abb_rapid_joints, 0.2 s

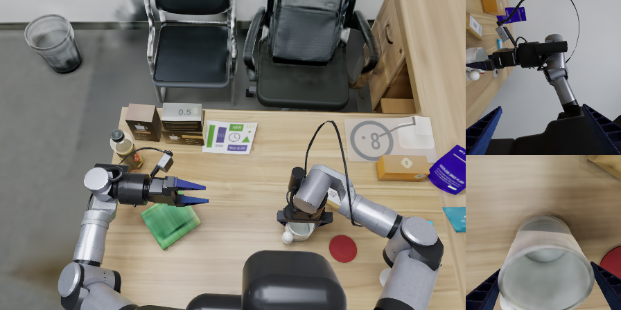R joints -66 -45 61 -94 -72 88 -29, 359 -143 71, 0 -1 -100, 0 -100 1, 103. L joints -31 52 -10 -69 142 91 91, 370 157 305, 0 -100 0, 0 0 100, 103. Camera 14 54 1301, 43 2 -90, 3 -100 -1
T_ROB_R: MoveAbsJ [-66.0,-45.0,61.1,-93.6,-72.1,87.8,-29.2], vmax, fine, tool0;
T_ROB_R: g_MoveTo 102.9;
T_ROB_L: MoveAbsJ [-31.1,51.6,-9.9,-69.4,142.1,91.3,91.1], vmax, fine, tool0;
T_ROB_L: g_MoveTo 103.0;

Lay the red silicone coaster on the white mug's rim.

T_ROB_R: MoveAbsJ [-68.5,-47.0,58.9,-96.5,-75.0,91.0,-27.9], vmax, fine, tool0;
T_ROB_R: g_MoveTo 103.4;
T_ROB_L: MoveAbsJ [-31.4,52.7,-11.6,-69.5,143.7,90.6,92.1], vmax, fine, tool0;
T_ROB_L: g_MoveTo 103.4;
